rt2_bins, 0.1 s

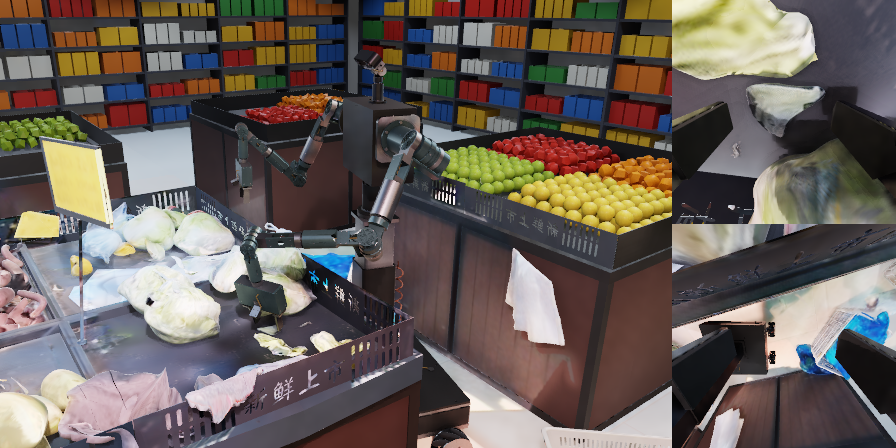R 477 -426 190, 2 -3 -100, 1 -100 3, 80. L 553 391 36, -20 -18 -96, 66 -75 0, 80. Base. Camera 854 1997 950, -29 -89 -34, -95 31 0

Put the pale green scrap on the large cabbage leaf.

0 128 128 128 128 128 128 0 131 128 128 128 126 128 0 128 128 128
